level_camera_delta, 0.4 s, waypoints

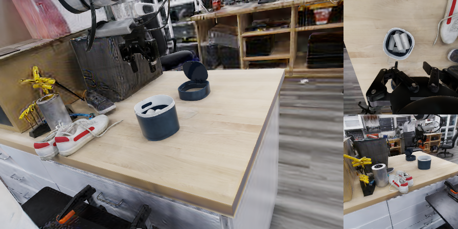R -144 222 764, 0 100 1, -85 0 52, 76. Camera 431, -10 47 88, 98 21 0

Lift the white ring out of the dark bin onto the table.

R476592498499548500444
